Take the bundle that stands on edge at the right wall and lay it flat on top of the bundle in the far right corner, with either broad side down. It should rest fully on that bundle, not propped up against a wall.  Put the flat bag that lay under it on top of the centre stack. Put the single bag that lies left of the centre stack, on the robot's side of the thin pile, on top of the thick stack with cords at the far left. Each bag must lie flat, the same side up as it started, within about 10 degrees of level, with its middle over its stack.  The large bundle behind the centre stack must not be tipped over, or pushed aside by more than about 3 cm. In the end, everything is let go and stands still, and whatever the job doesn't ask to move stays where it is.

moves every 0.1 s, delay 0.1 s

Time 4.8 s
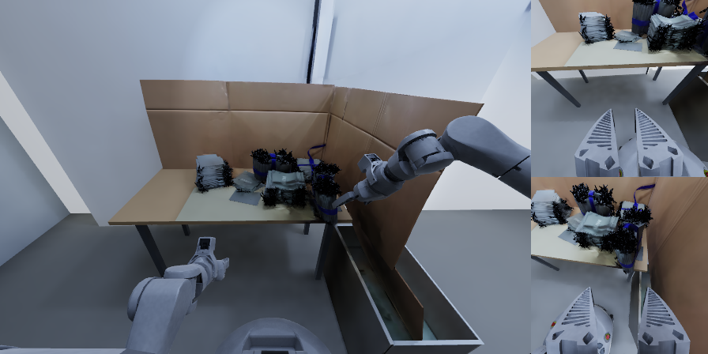C531 R581613391492585552598499518119e625558284 L456660362498573568600500503049e446603225 E500530

R501496498499499500500
R501496498e507484500
R501497499e507485499
R504490504
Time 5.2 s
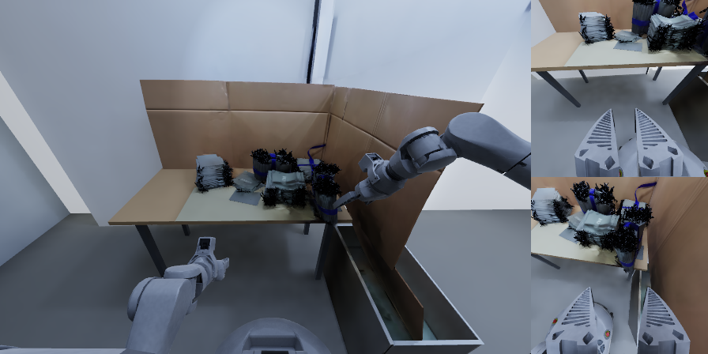C531 R582612390492586550598499519119e627555284 L456660362498573568600500503049e446603225 E500530

R501496502
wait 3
B504502498
B509504496
B513506495
B517509495
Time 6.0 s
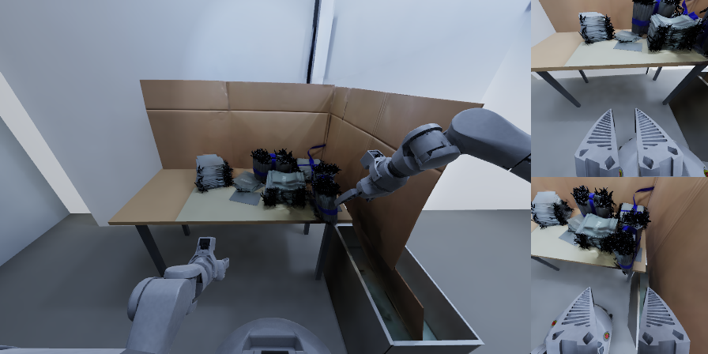C531 R582610391492586551598499518119e628553284 L456660362498573568600500503049e445603226 E500530

B519510494
B520510494
B520511494
B520510494
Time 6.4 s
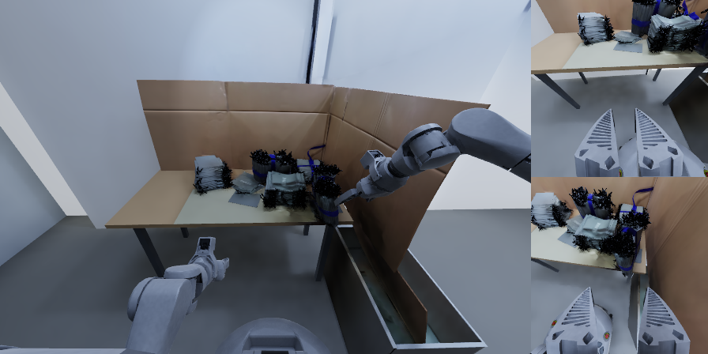C530 R583608391494586551599499515119e624550282 L455658366500573568600500500049e440601230 E500530

B520511494
B520510494
B520511494
B520511494
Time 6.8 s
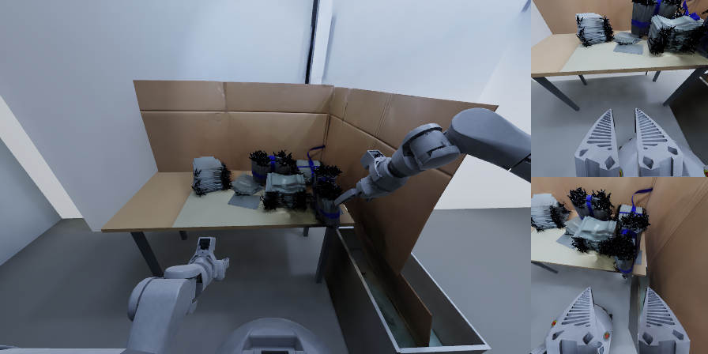C530 R582611390493586551599499516119e625553282 L454661364499573568600500501049e441604227 E500530

B519511493
B519510493
B519510493
B520510494
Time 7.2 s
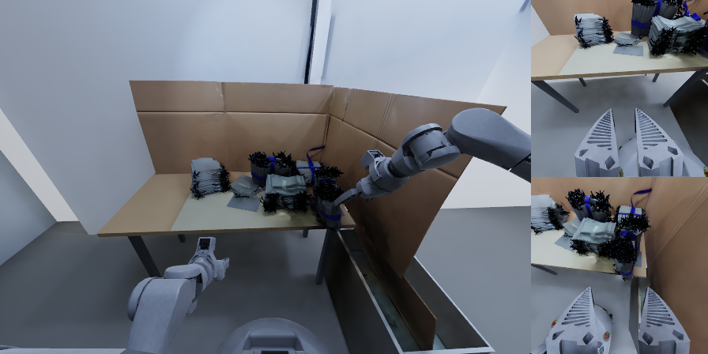C530 R582609391493586551599499516119e624551282 L454659365500573568600500501049e441601229 E500530

B520510494
B520511494
B520511494
B520511494
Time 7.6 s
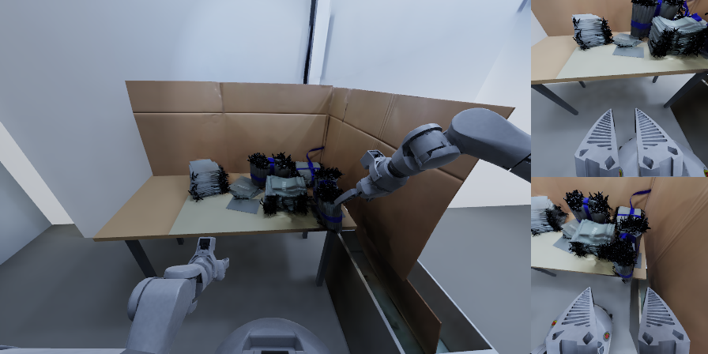C530 R583608393493586551599499517119e626550285 L455658366499573568600500502049e443600229 E500530

B520511493
B520510493
B520510494
B520510494
